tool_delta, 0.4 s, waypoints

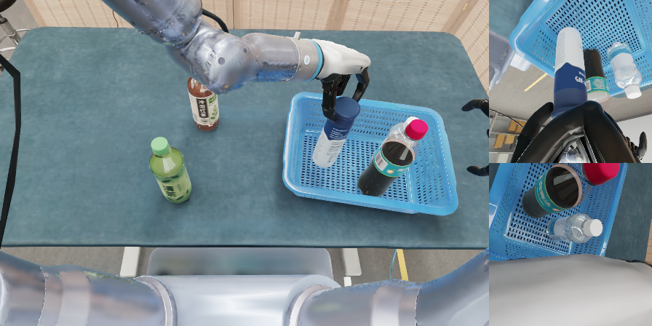R 404 450 315, -30 83 48, -14 -53 83, 96, tips -16 77 132, -24 158 132, -27 83 82, -42 84 70, -57 82 62. L 179 429 361, 37 82 -44, 76 0 65, 44, tips 17 94 119, 34 132 135, 32 80 79, 45 82 66, 61 82 59. Camera 666, 1 86 51, 100 -1 0

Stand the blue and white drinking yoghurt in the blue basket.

L526501535500500500456t500500500i500500500
